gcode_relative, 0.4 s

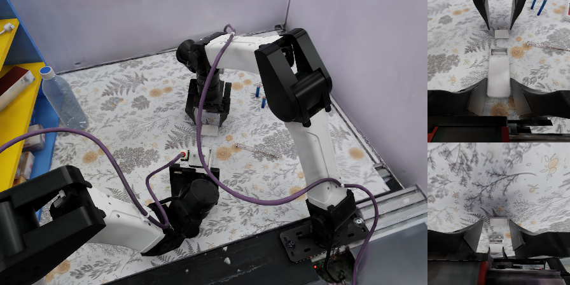R 396 -149 25, 17 -7 -98, -42 -91 -1, 66. L 225 -69 23, 86 -38 -36, -40 -92 0, 54. Camera -137 3 702, 55 -17 -82, -31 -95 0

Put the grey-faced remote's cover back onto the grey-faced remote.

T1 G91 G1 X-0.8 Y-0.2 Z-0.5 A-0.1 B0.1 C0.0 S66.2
T2 G91 G1 X0.0 Y0.0 Z0.0 A0.0 B0.0 C0.0 S39.6
